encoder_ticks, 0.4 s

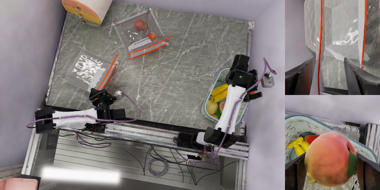R joints -9 90 100 -88 49 60, 257 -455 275, 1 -77 -64, -96 -18 20, 75. L joints -72 60 36 -71 -65 -32, 167 261 140, 85 31 -42, -19 -56 -80, 50. Camera -52 -11 1371, 19 3 -98, 17 -99 0
1948,3076,3186,1045,2608,2733,75,1231,2730,2458,1243,1304,1680,50

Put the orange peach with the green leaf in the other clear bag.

2190,2924,3077,1106,2560,2655,67,1232,2726,2453,1247,1299,1683,24
